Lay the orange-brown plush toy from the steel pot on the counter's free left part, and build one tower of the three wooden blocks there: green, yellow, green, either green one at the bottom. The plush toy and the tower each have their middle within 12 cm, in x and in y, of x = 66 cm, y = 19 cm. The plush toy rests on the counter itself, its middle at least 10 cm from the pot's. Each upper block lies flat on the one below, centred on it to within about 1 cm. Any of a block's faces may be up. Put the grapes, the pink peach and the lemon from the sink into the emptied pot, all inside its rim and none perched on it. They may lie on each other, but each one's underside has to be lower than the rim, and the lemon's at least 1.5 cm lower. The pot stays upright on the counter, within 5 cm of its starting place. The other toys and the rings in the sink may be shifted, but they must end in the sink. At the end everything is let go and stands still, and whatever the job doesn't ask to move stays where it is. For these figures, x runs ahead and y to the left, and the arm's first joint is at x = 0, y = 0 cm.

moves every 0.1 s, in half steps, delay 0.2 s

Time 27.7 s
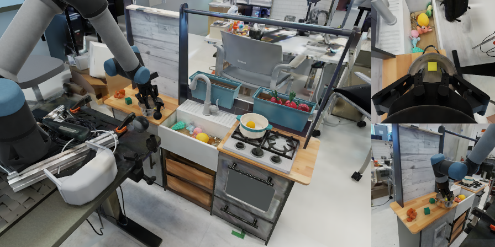C537 R462677517532591475437500422044

R509516494
R507514495
R507514495
R507512497
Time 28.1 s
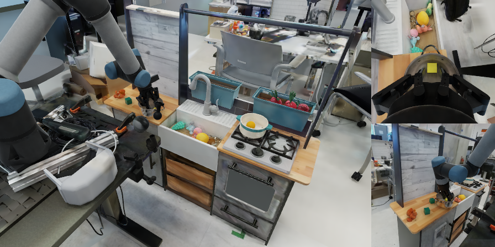C537 R463680516532591474437500422044

R507510497
R506504498500500500460
R504502499500500500460
R504500499500500500460
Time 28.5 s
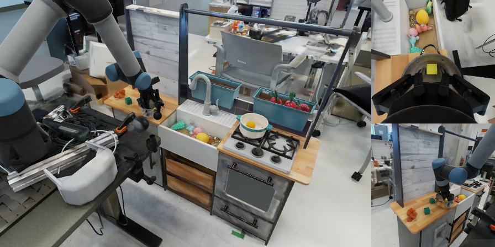C537 R463681515532591474437500422041

R502500499500500500473
R502500499500500500473
R502500499500500500473
hold
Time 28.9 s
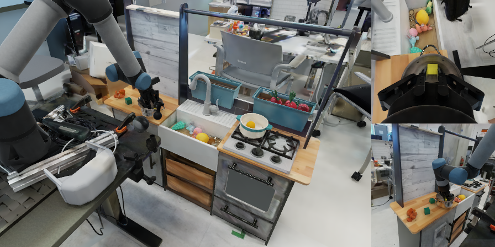C537 R464681515532591474437500422027

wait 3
R494482507
R487464512
R469426523500516500490
R453404532500532500490
R443384540499542498490
R443384540501540497490
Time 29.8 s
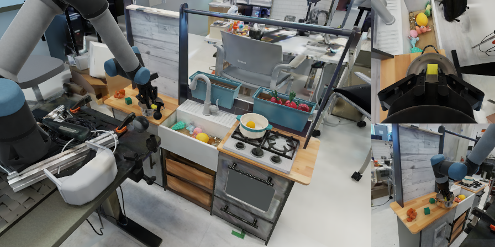C537 R459671518529591471431499428027

R464422528502524499490
R484464515502510499490
R500494504
R500494504
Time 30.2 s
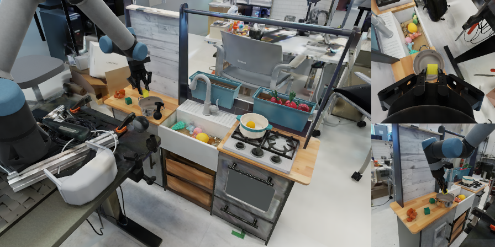C537 R452657523524591466419499441027

R499496503
R499496503
R501496502
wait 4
R468512528
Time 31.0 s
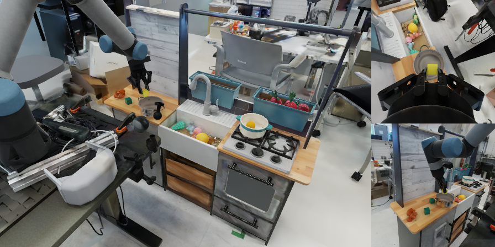C537 R451657524524591466419500441027

R392544585
R318574627
R322572610
R401542553
R472516511
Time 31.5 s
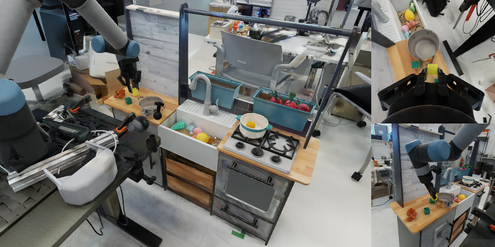C537 R425666542525591467419500441027

R501506497
R501506497
R500506496
R500508496
R499506498
R499504498
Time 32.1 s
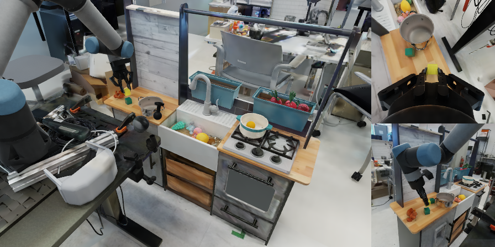C537 R424668543524591467419500441027

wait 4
R502508499
R502518499
R502522499
R501522502
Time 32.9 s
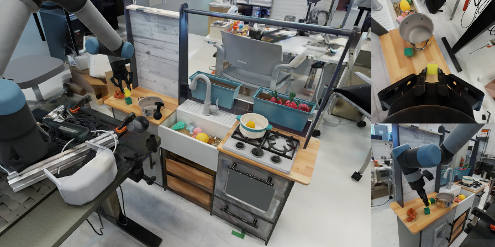C537 R424669542524591466419500441027

R501516502
R501514502
R501508502
R501508502
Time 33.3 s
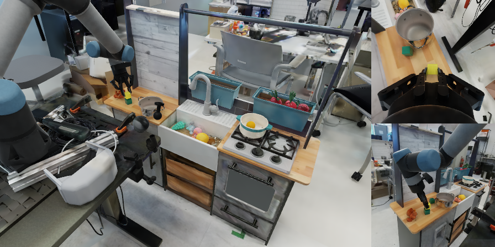C537 R424672542524591466419500441027

R501504502500500500515
R501502502500500500515
R501500502500500500515
R501500502500500500508
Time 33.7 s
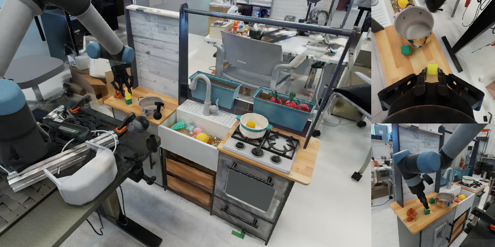C537 R424673542524591466419500441034

hold
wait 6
R499474498
R499450498
R538428502509514505509
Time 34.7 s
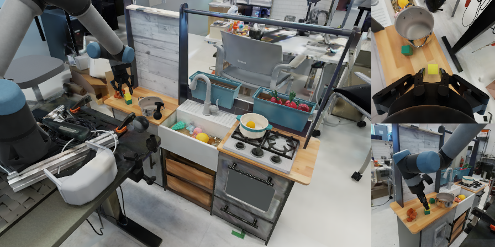C537 R424671542524591466419499441042

R576426506516528508509
R569450505514524507508
R529476503507510501500
R501494502
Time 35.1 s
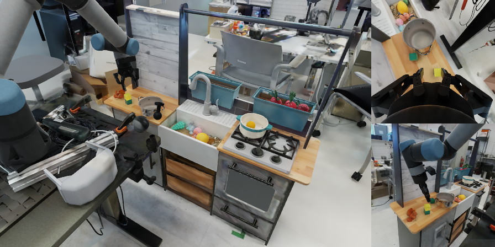C537 R433661543516594470413500451051

R501494502
R501494502
R501494502
R501496502
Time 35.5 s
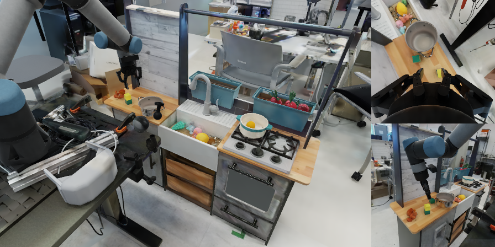C537 R433661543517594470413500451051

hold
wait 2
R541522505503504503500
R619566510509514505500
R650586508511518506500
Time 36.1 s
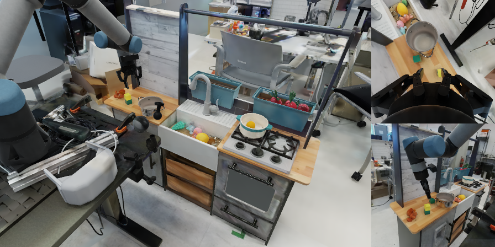C537 R438663544516594471412500452051

R600560501506514504500
R531522496
R499504498
R500506500
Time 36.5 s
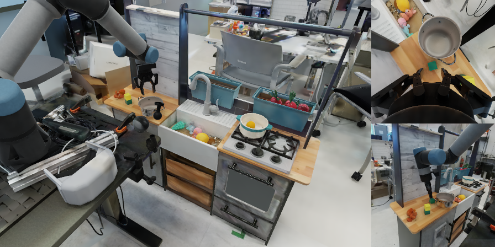C537 R453671545512596474409500459051

R500506500
R499504498
hold
hold
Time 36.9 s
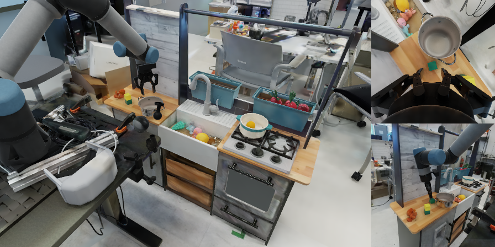C537 R453672545512596474409500459051

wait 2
R499504498
R499506498
R502516495
R503524492
R503528490
R501526491
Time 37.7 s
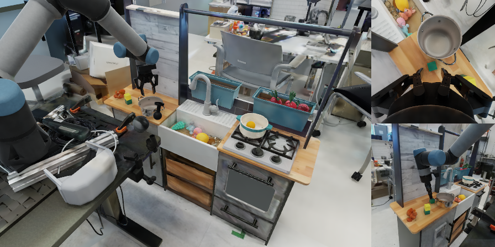C537 R454674544512596474409500459051

R501524493
R501522493
R501520493
R501518493
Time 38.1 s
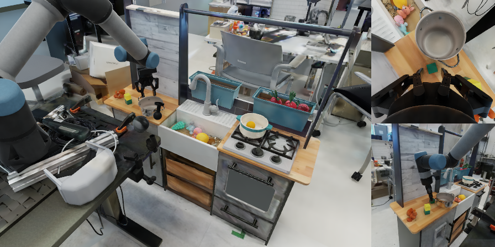C537 R454678543511596474409500459051

R501518493
R501518493
R502516495
R500514496
